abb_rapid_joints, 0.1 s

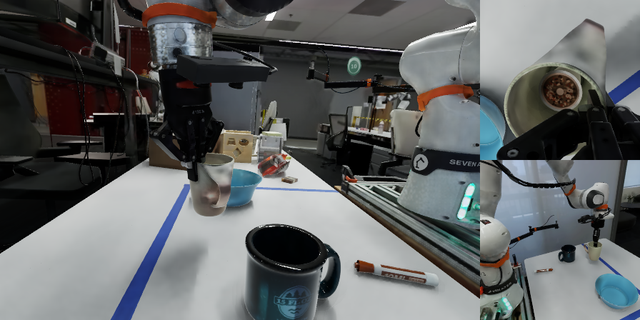R joints 25 18 -15 -122 -1 133 57, 540 79 146, -9 -10 -99, 72 68 -14, 5. Camera 500 466 258, -9 -97 -22, -100 8 6
MoveAbsJ [24.9,18.3,-15.1,-121.6,-1.3,133.2,56.9], vmax, fine, tool0;
g_MoveTo 5.4;

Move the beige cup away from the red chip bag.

MoveAbsJ [24.0,25.0,-13.2,-119.6,2.2,138.4,55.7], vmax, fine, tool0;
g_MoveTo 0.0;
